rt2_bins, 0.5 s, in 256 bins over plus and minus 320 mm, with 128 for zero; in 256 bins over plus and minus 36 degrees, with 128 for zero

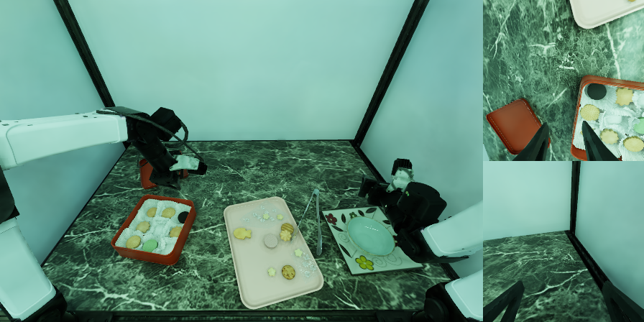R 352 -434 123, 96 -24 -15, -24 -97 -2, 94. L 345 202 128, 18 -19 -97, -98 3 -19, 43. Camera -87 1 580, 76 1 -65, 0 -100 -1

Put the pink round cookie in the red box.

0 128 128 128 128 128 128 0 114 74 124 124 143 161 142
